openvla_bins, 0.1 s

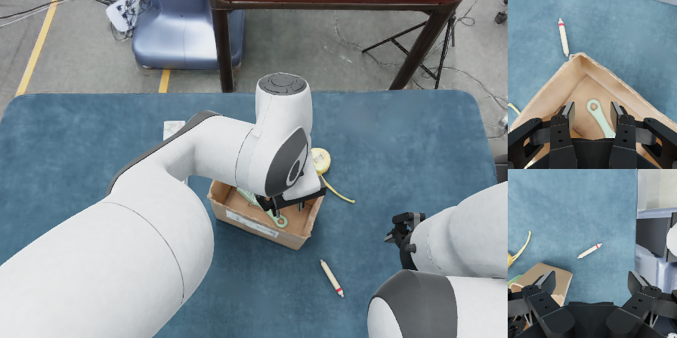R 229 163 554, -2 39 92, -6 92 -39, 85. L 73 83 734, 10 63 77, -96 28 -10, 43. Camera 873, 1 -39 -92

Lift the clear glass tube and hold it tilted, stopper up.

128 128 128 128 128 128 255 120 125 119 129 121 112 128
